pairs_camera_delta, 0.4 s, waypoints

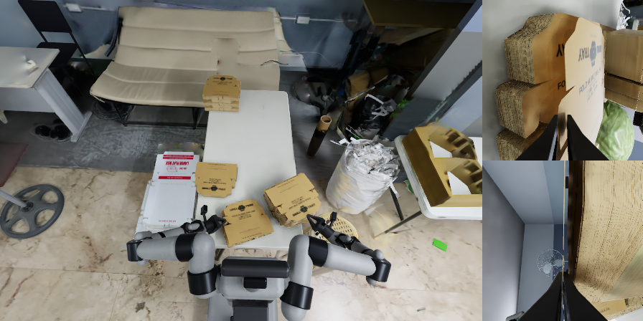R 345 285 1279, -71 -60 37, -3 54 84, 1. L -92 327 1351, 72 -6 69, 53 -59 -61, 8. Camera 1384, 2 -54 -84

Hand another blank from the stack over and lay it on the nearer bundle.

R: position x=+0 y=-1 z=-1 rotation rx=+0.4 ry=+0.4 rz=-0.2 grip=-1 | L: position x=-19 y=+10 z=+3 rotation rx=-0.7 ry=-1.9 rz=+0.5 grip=+4
